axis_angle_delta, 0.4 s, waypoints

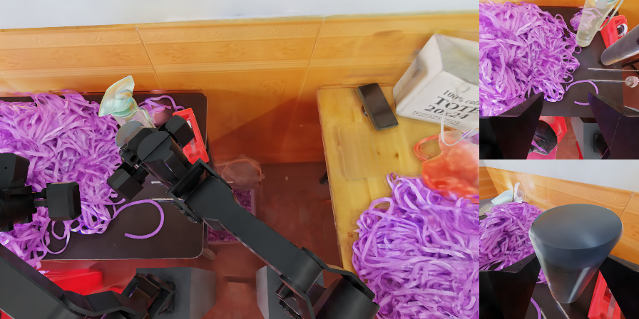R 308 182 236, 61 69 -40, 75 -66 0, 62. L 194 328 259, 44 0 -90, 3 -100 1, 56. Camera 42 -37 815, 36 0 -93, -2 -100 -1

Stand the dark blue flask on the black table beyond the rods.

right position: 1.3 1.3 -5.1; rotation: -0.73 0.52 0.44 0.2; gripper: 3.6
left gripper: 5.7
